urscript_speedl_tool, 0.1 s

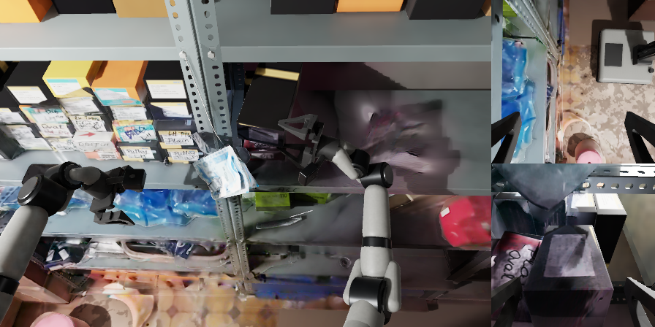R 66 657 547, -93 0 37, 0 -100 -1, 89. L -300 735 402, 44 90 -1, -2 0 -100, 89. Base. Camera 816, -3 82 58, 100 4 0

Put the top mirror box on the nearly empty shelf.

speedl(in_tool([-0.001, 0.002, -0.003, 0.00, 0.00, 0.00]), a=5) # right
rq_move(0) # right
speedl(in_tool([0.000, 0.000, 0.000, 0.00, 0.00, 0.00]), a=5) # left
rq_move(3) # left
set_base([0.000, 0.000, 0.00])
